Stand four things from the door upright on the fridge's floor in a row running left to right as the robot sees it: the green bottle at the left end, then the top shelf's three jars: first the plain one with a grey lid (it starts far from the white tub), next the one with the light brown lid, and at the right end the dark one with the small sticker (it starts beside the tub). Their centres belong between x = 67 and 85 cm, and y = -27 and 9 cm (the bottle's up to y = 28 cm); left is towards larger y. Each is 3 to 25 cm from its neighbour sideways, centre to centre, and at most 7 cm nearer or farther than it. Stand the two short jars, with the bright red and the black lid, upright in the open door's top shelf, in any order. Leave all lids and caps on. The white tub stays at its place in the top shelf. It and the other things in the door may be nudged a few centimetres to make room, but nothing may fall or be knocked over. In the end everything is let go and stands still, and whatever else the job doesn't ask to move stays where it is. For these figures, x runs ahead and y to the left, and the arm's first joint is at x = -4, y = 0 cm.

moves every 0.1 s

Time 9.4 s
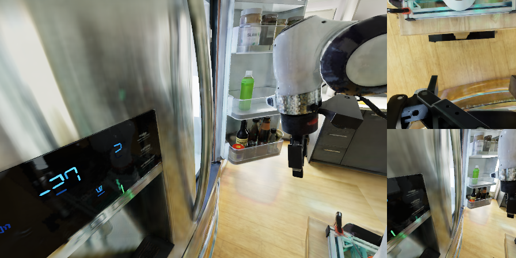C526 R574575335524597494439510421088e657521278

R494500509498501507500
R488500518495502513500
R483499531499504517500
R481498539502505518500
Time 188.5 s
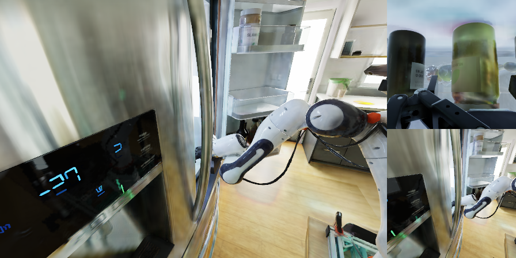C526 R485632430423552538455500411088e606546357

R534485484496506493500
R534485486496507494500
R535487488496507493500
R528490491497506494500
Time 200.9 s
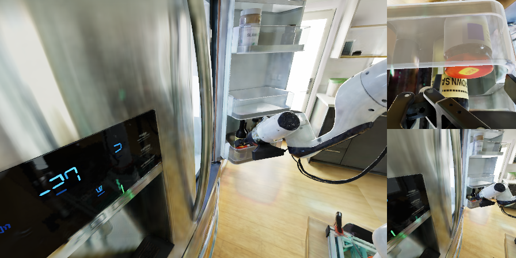C526 R565615433482569570403498477079e626516310

R506494491501502497500
R505494493
R504495497
R503498500
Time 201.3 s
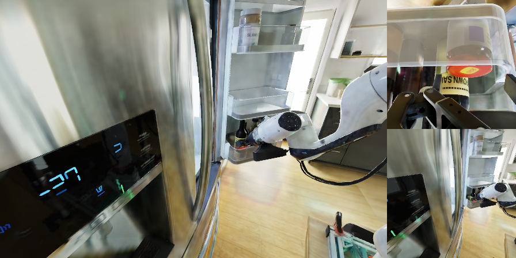C526 R566614430485568571402501478079e626515305

R501500502
R499502503
R497502503
R496502503
R497502503
R497502503
R497502503
R497502503
R497502503
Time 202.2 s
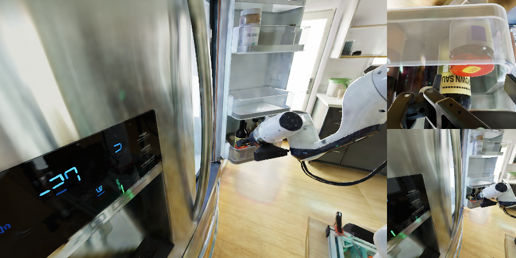C526 R567613430485568572402501478079e626515305

R497502503
R498501503
R498500502
R498500501
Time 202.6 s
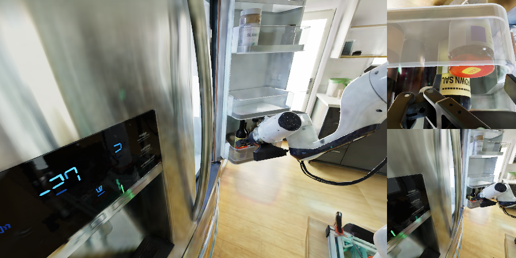C526 R567614431485569571402501478079e626515306

hold
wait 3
R499505506500501501500
R498510511
R497514515500503501500
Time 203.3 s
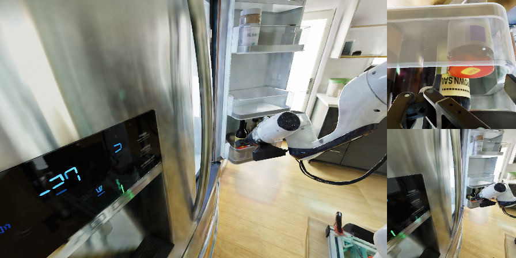C526 R566615432484569571402500478079e626516308

R498515516500503501500
R499514517
R500511515
R501508514502502499500
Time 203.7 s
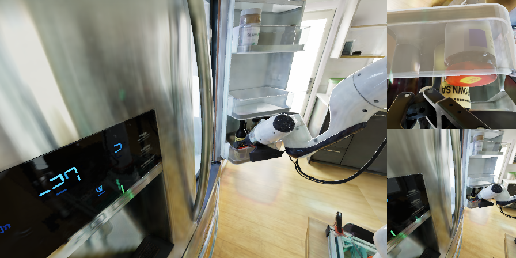C526 R565619435484569570402499479079e625517314

R502506513502502499500
R502505512502503499500
R502505511502503499500
R502504509502502499500
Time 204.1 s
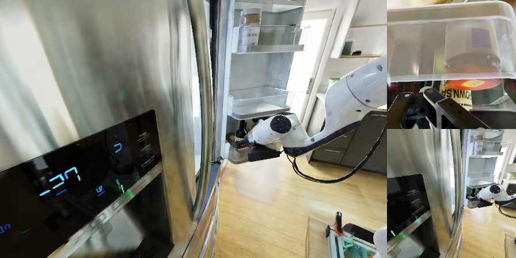C526 R564621438485570570402500479079e624517317

R502503507
R503501506
R504500504
R504499504502502500500
